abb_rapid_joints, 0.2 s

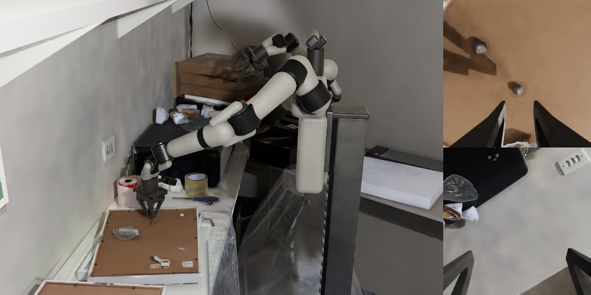R joints 47 68 126 -141 27 -41 -85, 279 -253 482, 78 4 -62, 29 86 43, 90. L joints -54 41 -62 -65 -24 -15 -64, 504 272 95, 0 0 -100, -87 50 0, 26. Camera 31 1790 905, 14 -93 -34, -99 -15 0
T_ROB_R: MoveAbsJ [46.9,68.0,126.2,-140.9,27.2,-40.8,-84.9], vmax, fine, tool0;
T_ROB_R: g_MoveTo 89.5;
T_ROB_L: MoveAbsJ [-54.4,40.7,-62.4,-65.1,-23.6,-14.7,-64.0], vmax, fine, tool0;
T_ROB_L: g_MoveTo 26.5;

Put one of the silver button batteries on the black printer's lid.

T_ROB_L: MoveAbsJ [-53.7,40.1,-62.1,-64.1,-24.2,-15.0,-63.5], vmax, fine, tool0;
T_ROB_L: g_MoveTo 27.2;
